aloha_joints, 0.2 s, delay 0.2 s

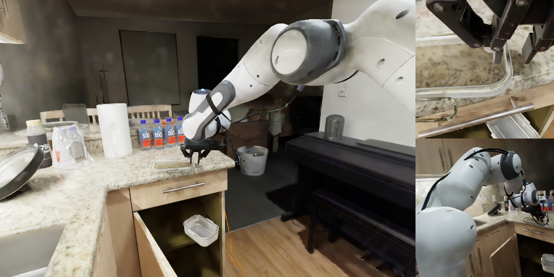R joints 7 47 0 -81 -10 151 34, 823 93 29, 41 -3 -91, -30 -95 -10, 31. Camera 9 418 356, 87 -42 -25, -44 -90 -3
[0.119, 0.813, 0.008, -1.410, -0.168, 2.630, 0.600, 0.36]

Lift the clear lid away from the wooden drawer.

[0.126, 0.833, -0.002, -1.408, -0.171, 2.653, 0.617, 0.00]
